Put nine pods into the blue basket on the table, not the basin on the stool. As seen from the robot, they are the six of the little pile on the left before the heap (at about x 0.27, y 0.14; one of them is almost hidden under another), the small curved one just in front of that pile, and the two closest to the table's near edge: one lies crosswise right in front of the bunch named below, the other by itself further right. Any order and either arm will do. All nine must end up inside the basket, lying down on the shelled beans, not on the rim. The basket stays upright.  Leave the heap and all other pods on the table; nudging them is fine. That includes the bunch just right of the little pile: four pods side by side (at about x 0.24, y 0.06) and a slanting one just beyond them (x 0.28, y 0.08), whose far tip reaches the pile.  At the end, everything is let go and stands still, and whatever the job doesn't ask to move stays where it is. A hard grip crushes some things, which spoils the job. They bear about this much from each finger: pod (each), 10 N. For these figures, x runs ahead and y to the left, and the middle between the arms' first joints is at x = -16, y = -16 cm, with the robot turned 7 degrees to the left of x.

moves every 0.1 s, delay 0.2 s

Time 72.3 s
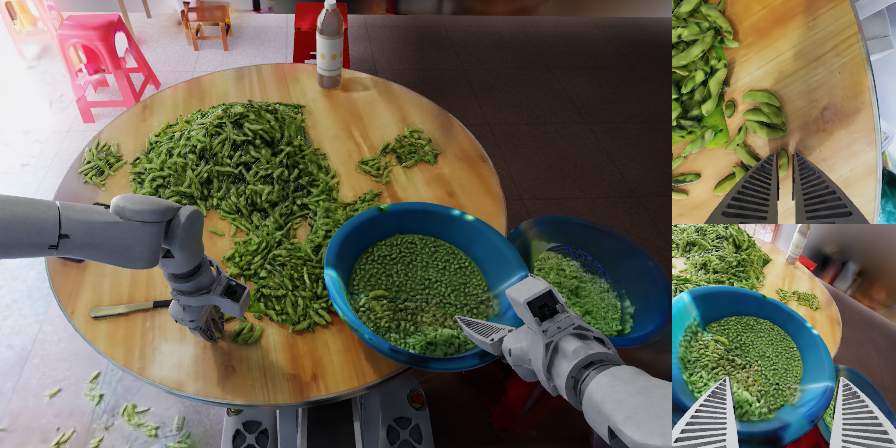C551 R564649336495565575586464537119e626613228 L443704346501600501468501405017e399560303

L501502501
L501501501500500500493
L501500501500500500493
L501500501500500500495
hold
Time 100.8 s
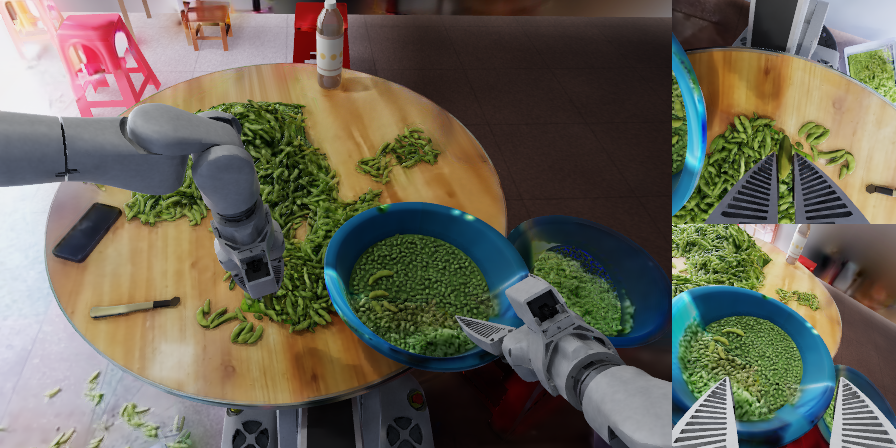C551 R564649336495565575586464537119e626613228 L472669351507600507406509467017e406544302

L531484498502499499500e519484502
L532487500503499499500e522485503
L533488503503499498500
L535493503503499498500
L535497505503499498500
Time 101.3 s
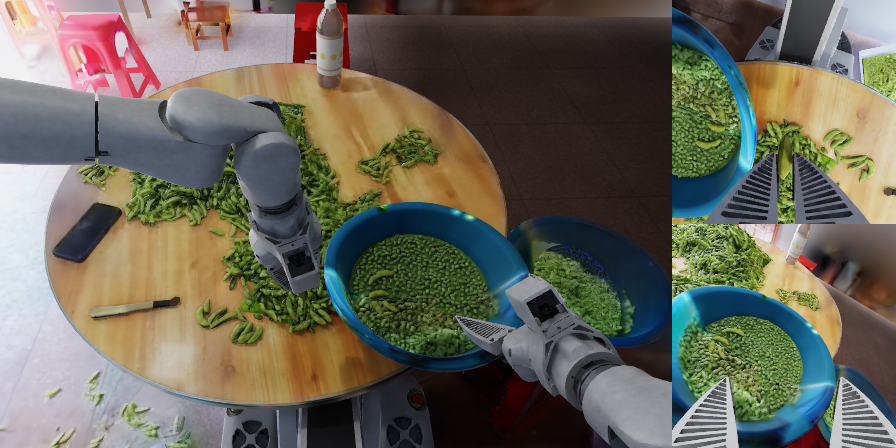C551 R564649336495565575586464537119e626613228 L488661349509599511407512465017e415538303

L535504505502499498500
L535508507502499498500
L534513508502499498500
L532516508502499498500
L530520509502499498500
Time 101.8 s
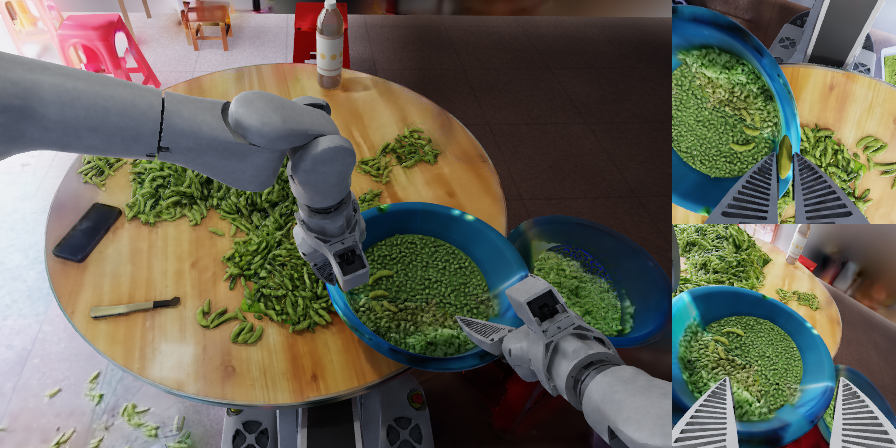C551 R564649336495565575586464537119e626613228 L505661353512598516408517464017e426538308

L529522510502499498500
L528523511502499498500
L527524511502499498500
L525525511502499498500
L524526511502499498500
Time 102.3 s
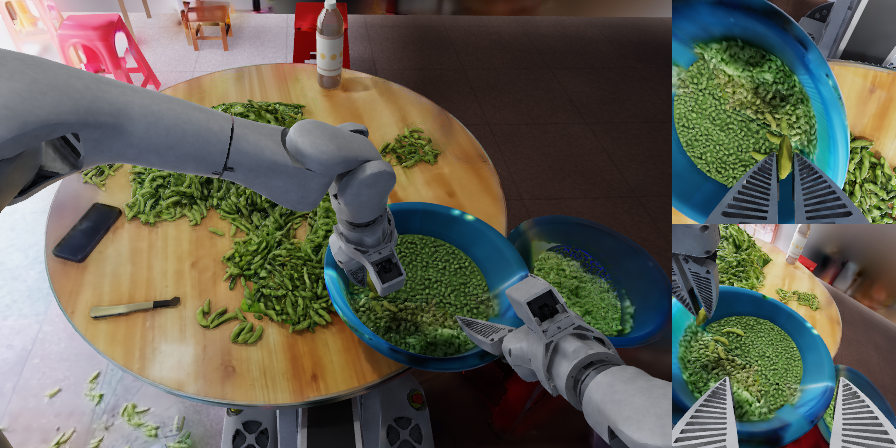C551 R564649336495565575586464537119e626613228 L519670358515597519410521463017e438545314

L521526511e518527510
L517523509e515525508
L514520505
L508512503
L507509503
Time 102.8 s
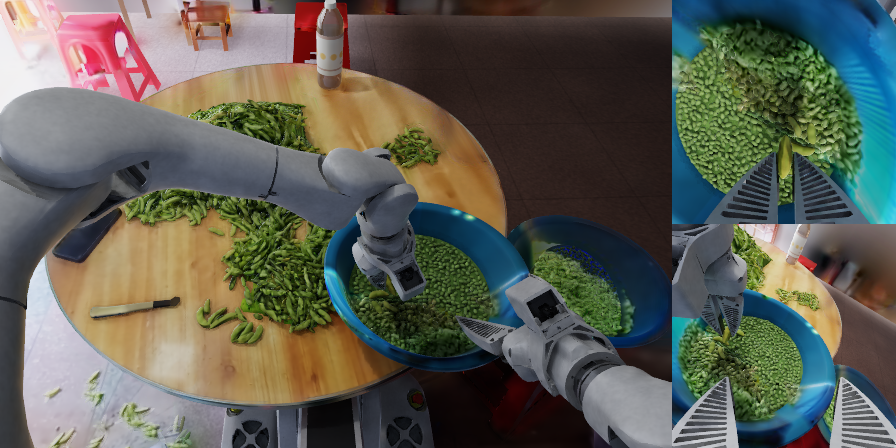C551 R564649336495565575586464537119e626613228 L529682363517596521411524462017e446555319

L507509505
L507509504
L506508503
L505507503
L504506503
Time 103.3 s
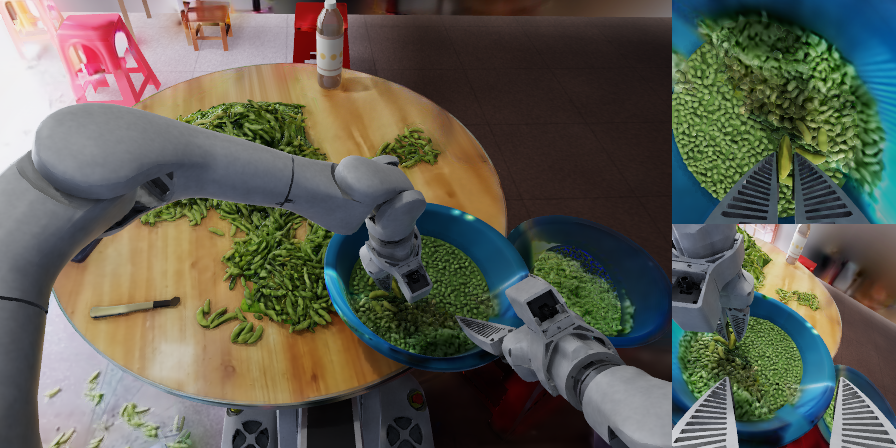C551 R564649336495565575586464537119e626613228 L532686365516596521411523462017e450559320

L504505503
L504505503
L504506503
L503505502
L502503501501500500505
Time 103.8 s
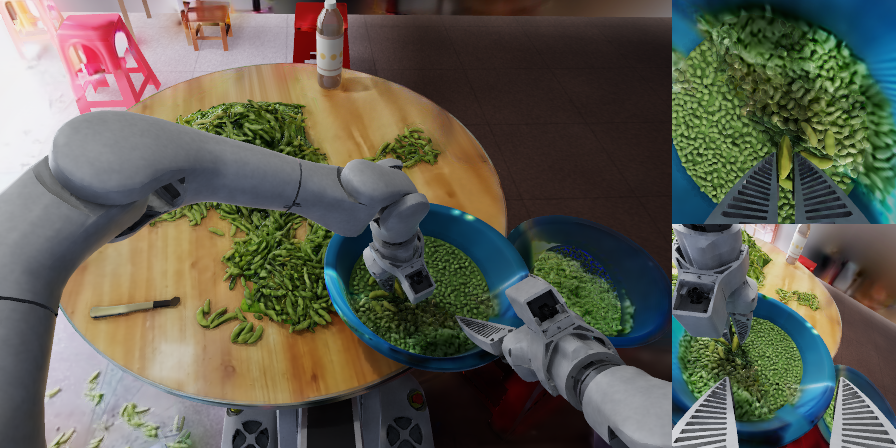C551 R564649336495565575586464537119e626613228 L533688366516596521411523462017e452561320

L501501502501500500505
L501501502
hold
hold
hold
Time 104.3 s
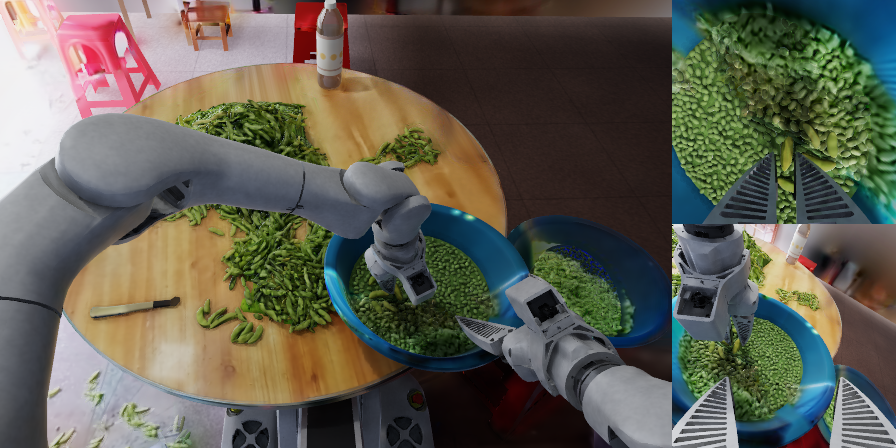C551 R564649336495565575586464537119e626613228 L534689366516596521411523462021e453561320

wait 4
L494489500500501500500
L488479500499502501500
L481469500499503502500
L477464499498503502500
L469461500498504502500
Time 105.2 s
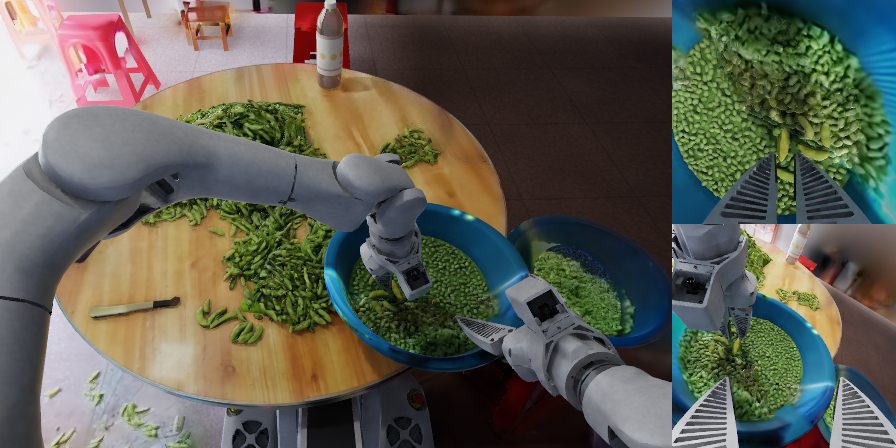C551 R564649336495565575586464537119e626613228 L531685367516597521410523464021e450558320

L464460501498504502500e464477492
L464467500498503502500e467482491
L466475501498503502500
L479486500
L478490499499503501500
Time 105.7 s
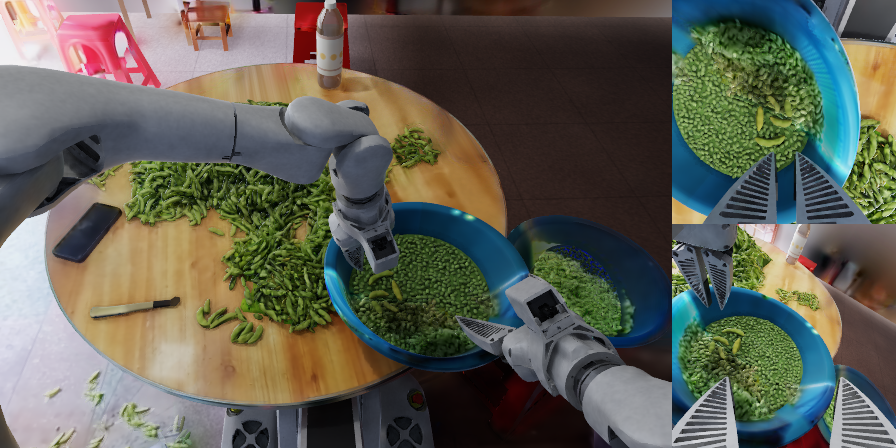C551 R564649336495565575586464537119e626613228 L515668366513598517407518468021e437548316

L470490497498504502500
L463491500498504503500e481488491
L462494501499504503500e482489491
L465496501499504502500
L465499500498504501500
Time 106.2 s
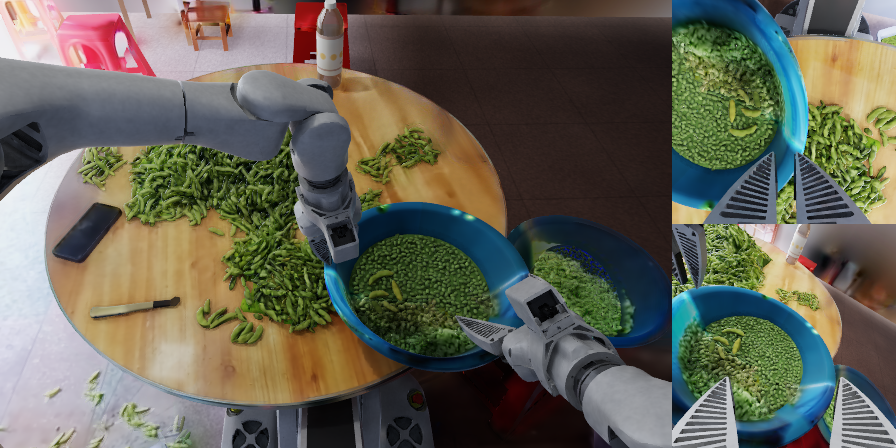C551 R564649336495565575586464537119e626613228 L500664366510599513405514473021e428545313

L464503499498504502500
L463506501498503502500
L464509501498503502500
L465511501498503502500
L467513499498504502500e491503497
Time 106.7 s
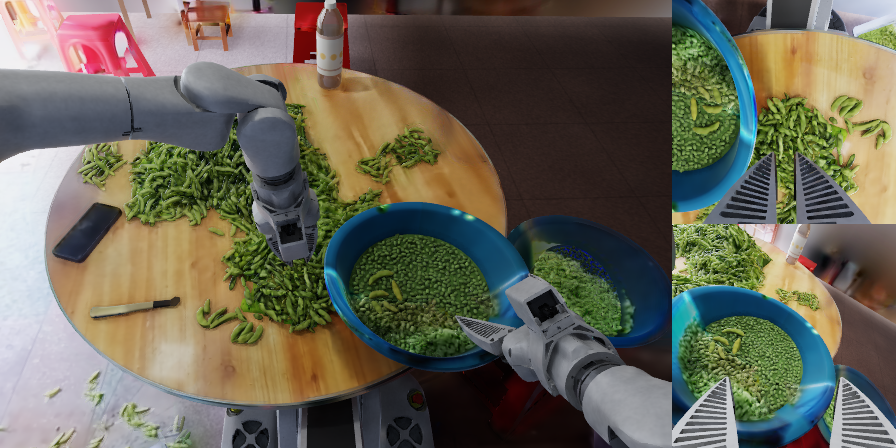C551 R564649336495565575586464537119e626613228 L483666366508599510403510479021e419545309

L468515499497504502500e492504498
L469514501498504501500
L469517501498504501500
L469520499497503502500
L471520499497503502500
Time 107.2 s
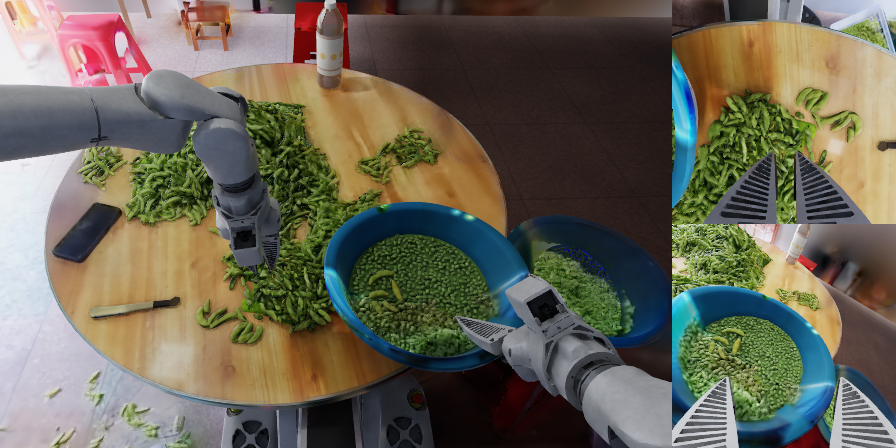C551 R564649336495565575586464537119e626613228 L466674366505600506401506486021e414548309

L471521498498504501500
L471522498498504501500
L472523498497503501500
L472524498497502501500
L475523498
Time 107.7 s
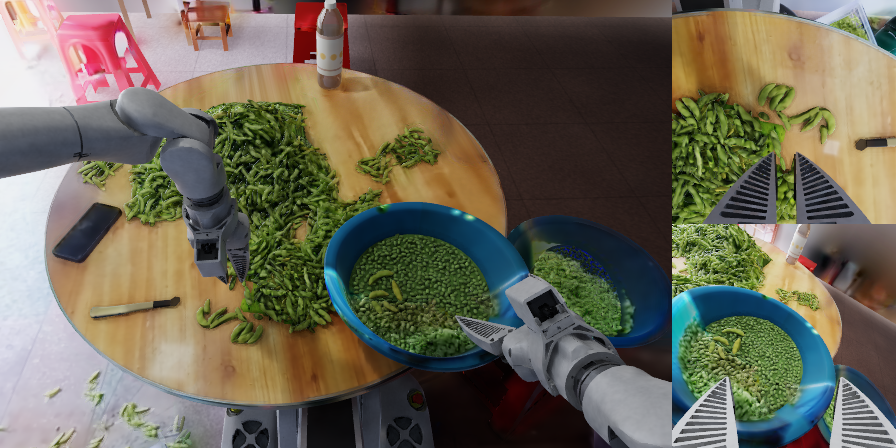C551 R564649336495565575586464537119e626613228 L451684366502600502400502492021e410554309

L479520497
L483516498499501500500e491514499
L490509498e494510499
L492508497
L491508498
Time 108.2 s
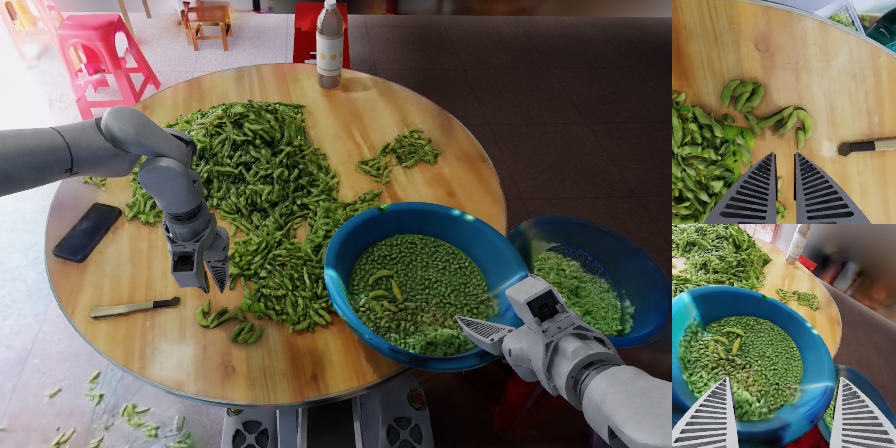C551 R564649336495565575586464537119e626613228 L440694366501600501400501494021e408560310

L492508498
L494507498
L495505499
L495504499
L495504499
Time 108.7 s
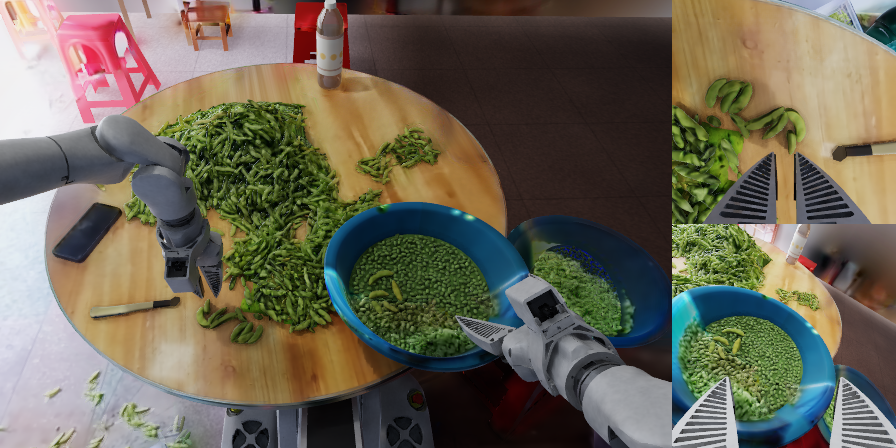C551 R564649336495565575586464537119e626613228 L437697365501600500400501494021e407562310

L496504498
L496504498
L496503498
L497502499
L499501499
